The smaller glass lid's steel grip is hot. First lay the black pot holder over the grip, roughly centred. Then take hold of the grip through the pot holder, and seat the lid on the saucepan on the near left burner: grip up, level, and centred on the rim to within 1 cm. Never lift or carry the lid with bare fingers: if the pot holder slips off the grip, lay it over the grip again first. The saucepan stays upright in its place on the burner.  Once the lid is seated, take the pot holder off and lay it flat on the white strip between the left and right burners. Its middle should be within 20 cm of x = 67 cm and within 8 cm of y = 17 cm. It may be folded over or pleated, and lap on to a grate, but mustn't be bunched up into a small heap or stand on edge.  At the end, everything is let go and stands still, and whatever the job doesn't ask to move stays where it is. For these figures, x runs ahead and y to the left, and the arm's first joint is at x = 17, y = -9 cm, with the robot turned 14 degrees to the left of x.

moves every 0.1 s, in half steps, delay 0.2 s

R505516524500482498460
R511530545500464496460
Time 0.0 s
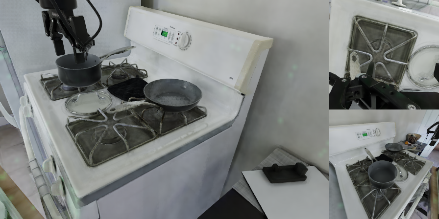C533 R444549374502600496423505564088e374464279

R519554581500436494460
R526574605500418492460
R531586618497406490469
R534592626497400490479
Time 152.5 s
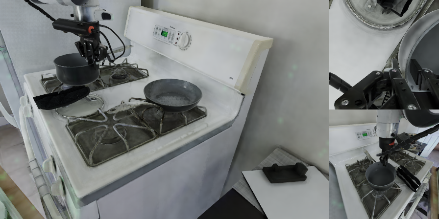C533 R435579442500600500408499539024e412461336

R493436484
R485440457500508502506
R476448431500518502506
R463468412500530502509
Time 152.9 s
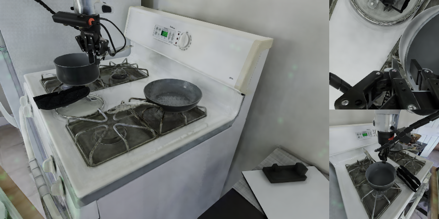C533 R436572443501600500408500540025e409460334

R452488401500540500500
R440504399500550500500
R434514404500554498500
R434516410502556498500
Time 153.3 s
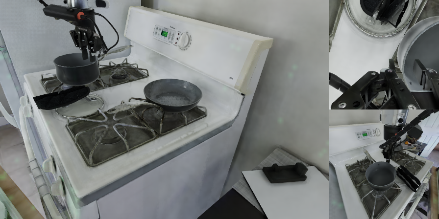C533 R431569433499600499415500553034e402457327

R439516419504554498500
R454510435506542498500
R461508444506538496500
R465506452506534498500
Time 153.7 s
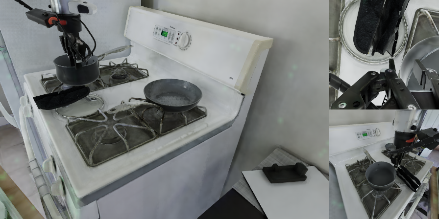C533 R423573423499600497430501571034e395456320

R467504458506530498500
R470502464506526498500
R474502469506522498500
R476500473506520500500
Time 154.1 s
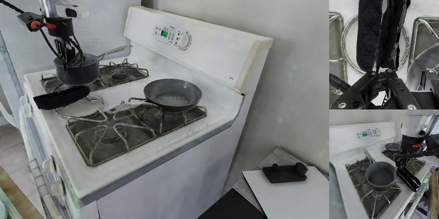C533 R419574418499600498439502579034e390456316

R476500475506520500500
R476500475506520500500
R476500475506520500500
R479500479506516498500
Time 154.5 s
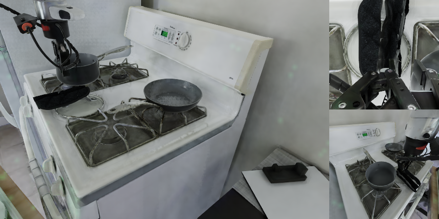C533 R417575416499600498445502583034e388456314

R485498483506512498500
R487496487506510500500
R489496489504508500500
R489494491504508500500
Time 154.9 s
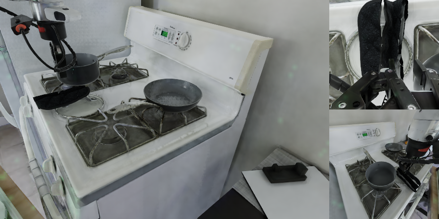C533 R416576414500600498448502585034e386456312

R489496491504508500500
R492496492504506500500
R494496494
R498496496
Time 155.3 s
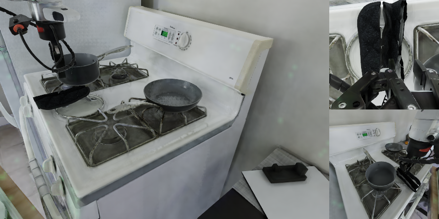C533 R415575413500600499450501587034e385456311

hold
hold
hold
hold
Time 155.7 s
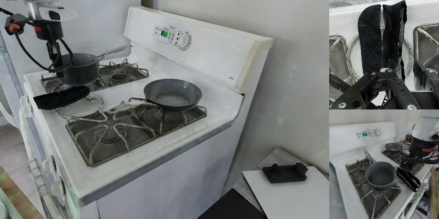C533 R415575413500600500451500587034e384456309

hold
hold
hold
hold
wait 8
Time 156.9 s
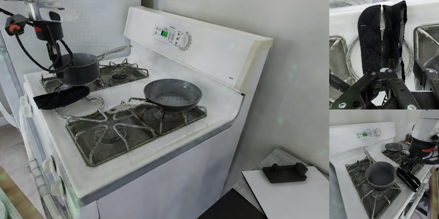C533 R415575413500600500451500587034e384456309

hold
hold
hold
hold
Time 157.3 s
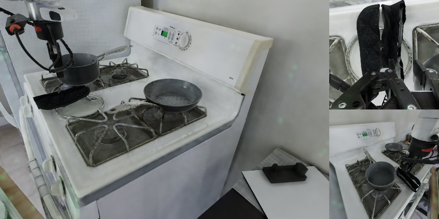C533 R415575413500600500451500587034e384456310

R496520496504498502492
R490538497506498504492
R486556495508498506494
R481566491510496505500
R483552489508496504500
R485546491506496502500
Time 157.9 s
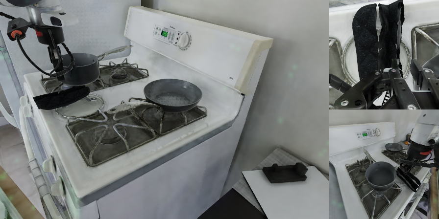C533 R414580414498600503452496588026e386456311

R488538493504496502500
R490528495
R490528495
R490528495
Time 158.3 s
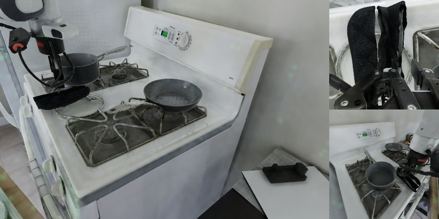C533 R413586413497600505452494588026e388456314

R490528495
R492528494
R494526494
R496526494
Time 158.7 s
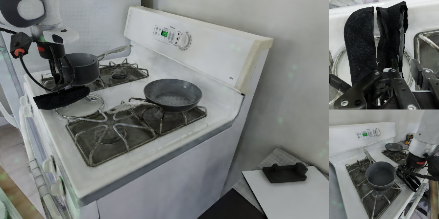C533 R412589413496600506452493587026e390456316

R498524494
R500518492500496498474
R500512492500496496474
R502508492500496496477
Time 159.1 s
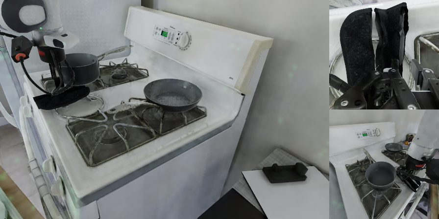C533 R411592414495600506452492587024e391456318

R504504492502496496487
R504506492500496496490
R502506492500496496491
R503506490500496496491
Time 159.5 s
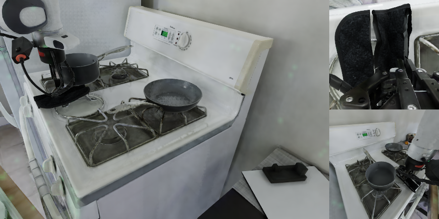C533 R411592414495600506452492587009e392456319

R503506490500496496492
R503504490
R503504490
R503504490
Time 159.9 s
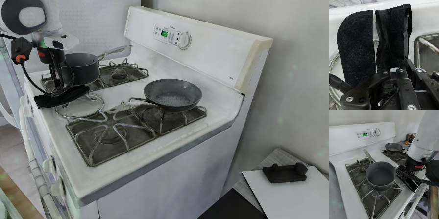C533 R411592414495600506451492587008e391456318

R503504490
R503504490
R503504490
R503504490
R503504490
R503504490
R503504490
R503504490
R503504490
R507490486
R511476483496498496493
R517448477494500494493
R522422471492500494493
R526400470490500493493
R529386474492500492494
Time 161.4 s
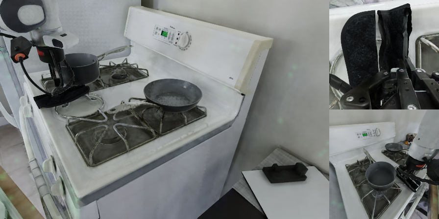C533 R412590412496600504451495587007e389456315

R529372476494498494494
R531366474496498496495
R535358478
R537356482
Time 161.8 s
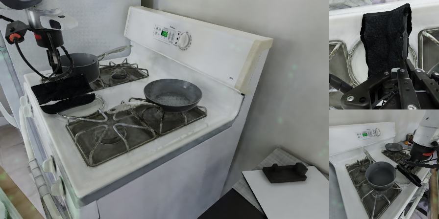C533 R416575409499600501451499587006e382457307

R550380499498506498495
R565406514498514498495
R570434524498518500495
R576458536496522502495
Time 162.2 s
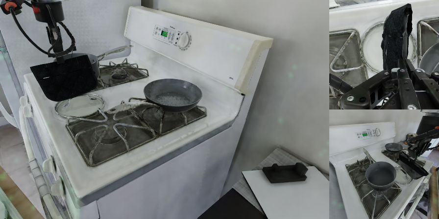C533 R423558409501600501453499588006e378458302

R577474545496526504495
R577484551496528506495
R580488557496530506495
R584488561496530506495
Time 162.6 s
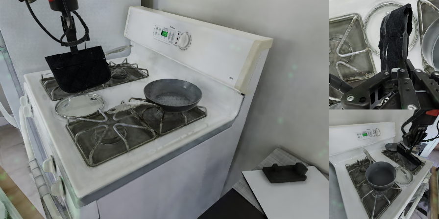C533 R434554413502600502462499593006e382457307

R584488563496530504495
R582490567496530504495
R580494569496532504495
R572496566496530504495
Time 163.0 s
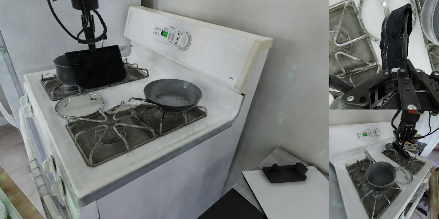C533 R447553420501600501475499597006e392456316

R555498557498540504495
R539500546496548504495
R526500536496554502495
R520500533496556502495
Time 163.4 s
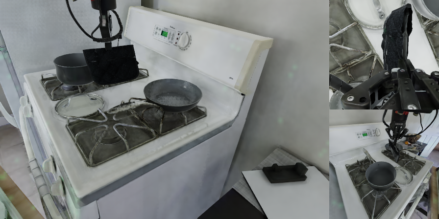C533 R457554428501600502492498600005e402456323

R518502529496558502495
R518502529496558502495
R520506527496558502495
R518508527496560502495
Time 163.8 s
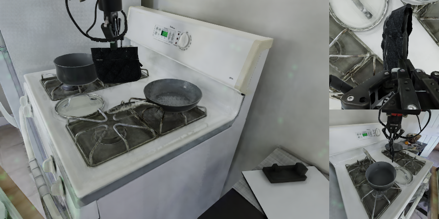C533 R459556432501600502519498598005e407457326

R516512527496560502495
R514514525498560502495
R511520523498558502495
R509524523498556502495
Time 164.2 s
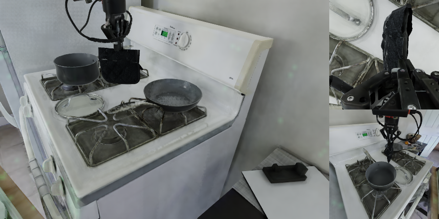C533 R462558434500600501546499589005e411458329

R507520520498542500495
R503520520498538500495
R501518518500534500495
R499516516500532500495
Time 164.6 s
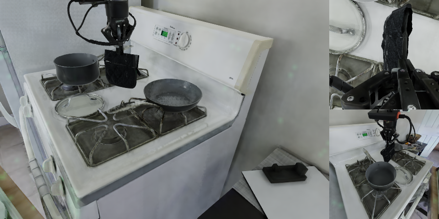C533 R463561435500600500564500576005e414459331

R501512514500526500495
R501514512500524498495
R501516512500526498495
R501518510500528498495
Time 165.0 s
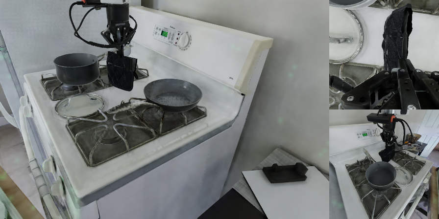C533 R463564436499600501574500568005e415460332

R498514508498522498495
R500510506498516498495
R500506504498510498495
R500502504500506498495
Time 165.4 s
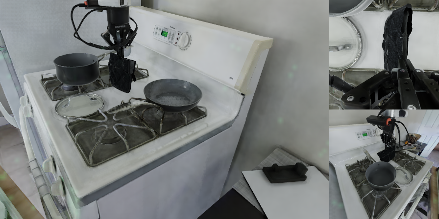C533 R462566437499600500580500561005e416461333

R502500504
R502500504
hold
hold
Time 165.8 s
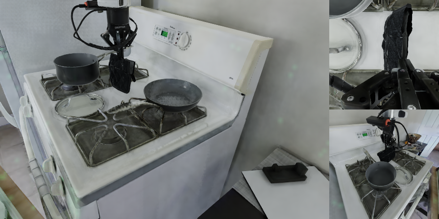C533 R462566437499600500581500559005e416461333

hold
hold
hold
hold
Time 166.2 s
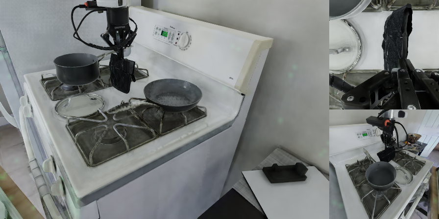C533 R463566437500600500581500558005e416461333

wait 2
R498514502502500502495
R498528500504502506495
R498546500508502508495
R498562496511502511495
R506560504509502510495
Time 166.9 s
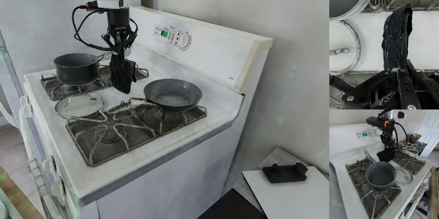C533 R463569438500600502582499558005e418461334

R517550509506500508495
R529540518504498506495
R536534526502496506495
R544536533502494504496
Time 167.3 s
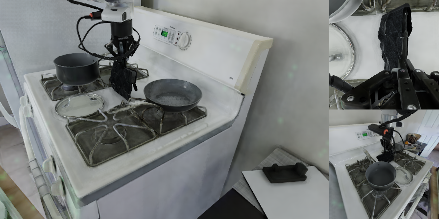C533 R465576439498600505583499556005e421463336

R548540539502494504496
R549546541502494504496
R547550541500494502496
R540548538
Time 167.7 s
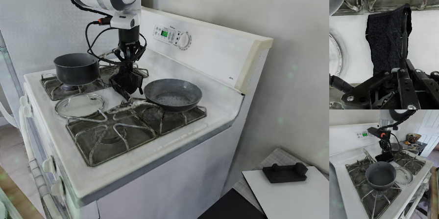C533 R472582443497600506583500556005e427467340

R534546534
R526540529
R524536525
R519532521
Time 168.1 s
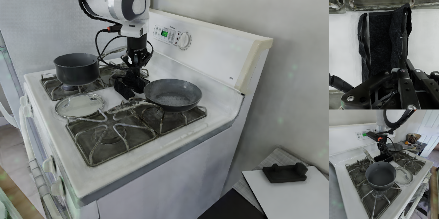C533 R477589448496600505582500557005e433473345

R519530519
R515522515502498502514
R511514511502498502508
R511504511500498502520
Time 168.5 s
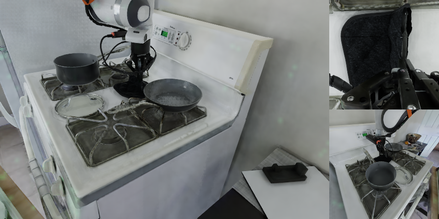C533 R480594450496600505582500557010e437476348

R511500509500498500510
R508482508500496500514
R504468502
R498450492496488500509
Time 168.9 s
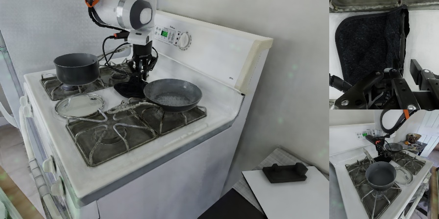C533 R481594452496600506583500556025e437477349

R489436483492478498506
R480420469490464495505
R472410462488454493500
R474430464490464495500
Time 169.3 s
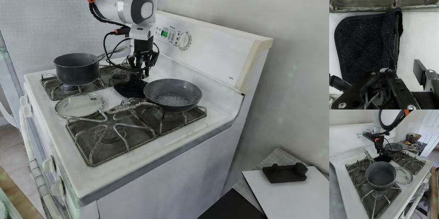C533 R482588453498600505579499561034e436476348

R478454467492476496500
R484480471494486500500
R486494473494490500500
R488500475494490502500
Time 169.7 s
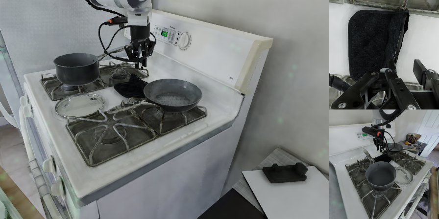C533 R480579451501600503571498570034e433473346

R488498475494492502500
R491494481496494502500
R493492484
R495492490
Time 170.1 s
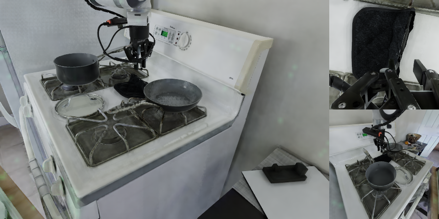C533 R479580449500600500569500573034e432472346

R498494494
hold
hold
R498502504
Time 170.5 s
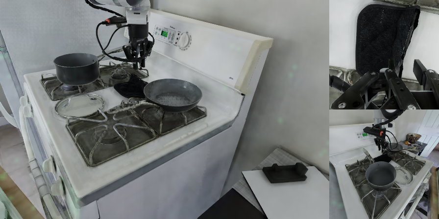C533 R479579448500600500568500574034e431471345

R498502504
R498502504
R498502504
R498502504
R498502504
R500502504
R500502504
